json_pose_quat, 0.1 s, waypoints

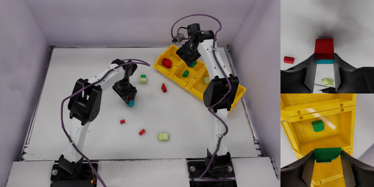R 519 -266 145, 40 0 -92, 63 -72 28, 47. L 350 65 35, 0 0 -100, 64 -77 0, 31. Camera -149 25 952, 51 -2 -86, -2 -100 1
{"right": {"position": [0.519, -0.266, 0.145], "rotation": [0.075, 0.908, 0.365, 0.192], "gripper": 0.047}, "left": {"position": [0.350, 0.065, 0.035], "rotation": [0.000, 0.941, 0.339, 0.001], "gripper": 0.031}}

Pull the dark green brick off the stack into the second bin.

{"right": {"position": [0.508, -0.270, 0.138], "rotation": [0.059, 0.909, 0.375, 0.173], "gripper": 0.002}, "left": {"position": [0.349, 0.065, 0.031], "rotation": [-0.009, 0.941, 0.338, 0.000], "gripper": 0.000}}
